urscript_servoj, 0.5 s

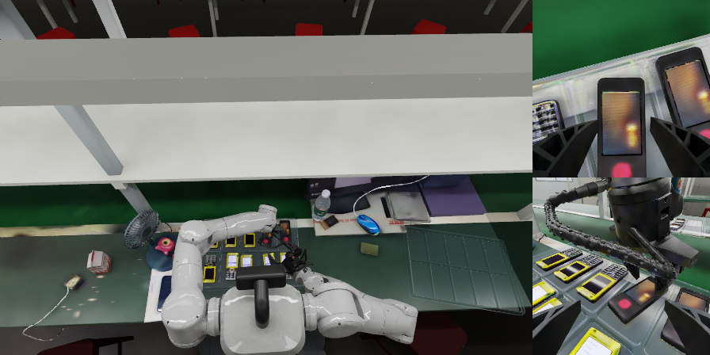R joints -103 -32 41 -118 32 -7 -21, 326 -82 103, 78 53 -34, 56 -83 0, 80. L joints 20 -82 13 -71 -134 29 55, 453 -54 44, 24 -8 -97, -29 -96 1, 61. Camera -135 3 1391, 55 -4 -83, -6 -100 1
servoj([-1.7981, -0.5502, 0.7073, -2.0508, 0.5536, -0.1304, -0.3722]) # right
rq_move(29) # right
servoj([0.3461, -1.4230, 0.2219, -1.2408, -2.3362, 0.5018, 0.9673]) # left
rq_move(82) # left

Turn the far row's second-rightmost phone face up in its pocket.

rq_move(28) # right
servoj([0.3606, -1.4425, 0.2351, -1.1812, -2.3103, 0.5138, 0.9265]) # left
rq_move(83) # left
